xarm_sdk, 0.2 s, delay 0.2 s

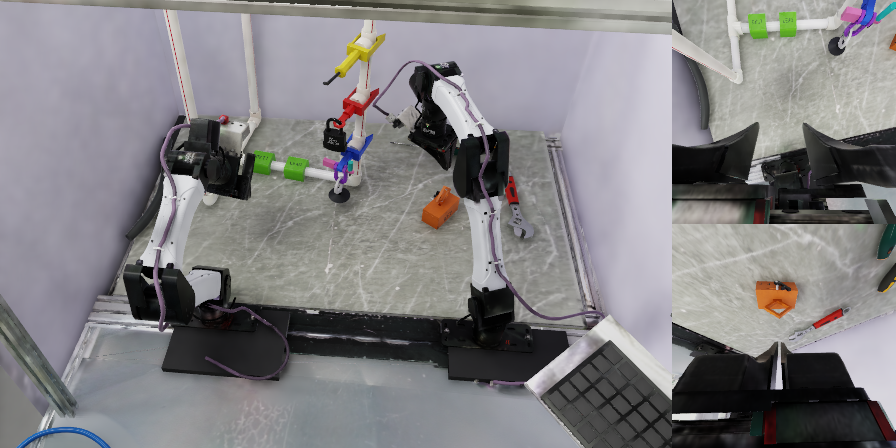R 374 -202 186, 7 -6 -100, 85 -52 10, 6. L 201 277 232, 70 -16 -69, -23 -97 -1, 69. Camera -740 -45 1165, 67 7 -74, 9 -100 -1
right.set_servo_cartesian([373.9, -202.1, 185.7, 174.5, 0.9, 58.4])
right.set_gripper_position(56)
left.set_servo_cartesian([200.9, 277.1, 231.8, -179.6, -46.3, -13.5])
left.set_gripper_position(677)

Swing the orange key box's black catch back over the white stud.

right.set_servo_cartesian([414.5, -199.4, 149.8, 174.8, -0.4, 80.1])
right.set_gripper_position(0)
left.set_servo_cartesian([200.9, 277.2, 231.9, -179.6, -46.2, -13.6])
